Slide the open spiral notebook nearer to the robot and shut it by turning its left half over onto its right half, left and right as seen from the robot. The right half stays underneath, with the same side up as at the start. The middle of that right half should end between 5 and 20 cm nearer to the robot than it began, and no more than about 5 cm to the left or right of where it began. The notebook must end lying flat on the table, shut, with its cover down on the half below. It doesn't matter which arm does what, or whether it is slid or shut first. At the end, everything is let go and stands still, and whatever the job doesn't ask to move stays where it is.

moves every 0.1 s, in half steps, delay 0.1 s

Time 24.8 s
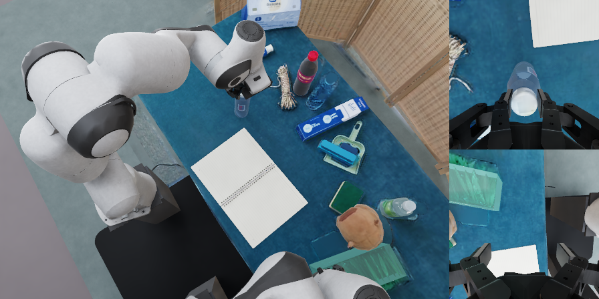C573 R550713225496600499413496452085e449626169 L513745373500600500414500449031e435621309

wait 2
L500500500500500500537
L500498500500500500537
L500480500500500500537
L500460500500500500528
L498422499500500500519
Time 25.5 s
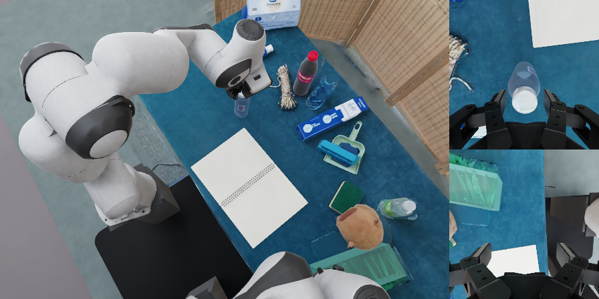C573 R550713225496600499413496452085e449626169 L513743373500600500414500449054e433620307

L498400499501500503510
L468396508501494503500
L443406517499490502500
R498522532500480500500 L398444531500484500500
R496546564500458500500 L378468536500480500500
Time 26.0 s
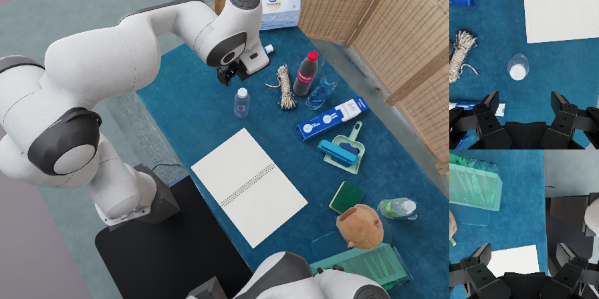C573 R550713226496600499414496449085e451625170 L505719376500600500417499445068e421618300

R495574602501440498500 L367486534502478501506
R497582613503430499500 L371482535502478501506
R495582617504428501500 L373476536502478501506
R495582617503430499500 L373478536500478500500
R498580616503428499500 L375480537500480500500
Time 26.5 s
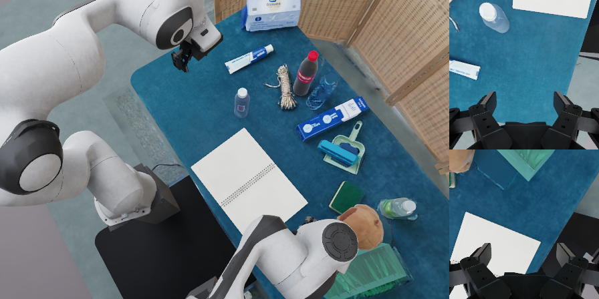C573 R547732252498600498458498409085e470619179 L472712385500600500430499428075e406619290

R497582618503428499500 L373478536502480501500
R499582617503428499500 L373478536502478501505
R499582617501428498500 L373478536502478501505
R498580616501428498500 L378478536500480500506
R498580619501428498500 L382478537499480502500
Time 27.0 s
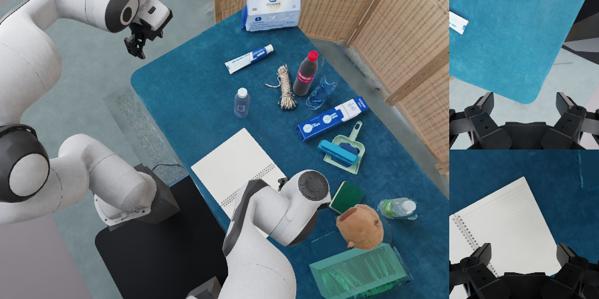C573 R545754282499600499525499403085e492621203 L438706395500600500446500416082e400621283

R501566597502442501500 L409482529499484502500
R501554575500454500500 L432488522501490503500
R503522535500476500500 L473496511
R502504511 L491500503
R502496497
